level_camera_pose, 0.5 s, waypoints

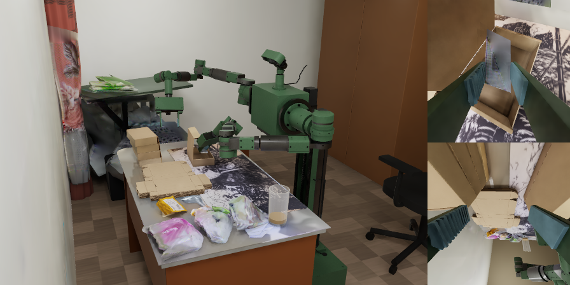R -240 662 2093, 5 88 -48, 97 8 24, 86. L -59 794 2075, -44 73 53, 77 1 64, 35. Camera 876, 0 34 94, 100 0 0
R440666773505588452597508524086 L485698769456573553577501564035

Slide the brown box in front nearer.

L485705769457573553577500563027
